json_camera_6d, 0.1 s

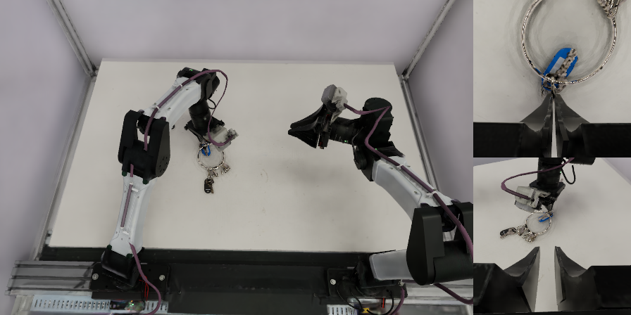R 145 -74 875, -93 -25 26, 35 -81 48, 12. L -105 -56 1094, 17 65 74, -70 60 -38, 2. Camera 956, 0 -50 -87
{"right": {"position": [0.145, -0.074, 0.875], "rotation": [-0.090, -0.536, -0.839, 0.352, -0.805, 0.477], "gripper": 0.012}, "left": {"position": [-0.105, -0.056, 1.094], "rotation": [0.691, 0.456, -0.561, -0.704, 0.602, -0.377], "gripper": 0.002}}

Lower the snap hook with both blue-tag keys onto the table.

{"right": {"position": [0.145, -0.074, 0.875], "rotation": [-0.090, -0.535, -0.840, 0.352, -0.806, 0.476], "gripper": 0.011}, "left": {"position": [-0.103, -0.057, 1.093], "rotation": [0.689, 0.456, -0.564, -0.704, 0.605, -0.371], "gripper": 0.000}}
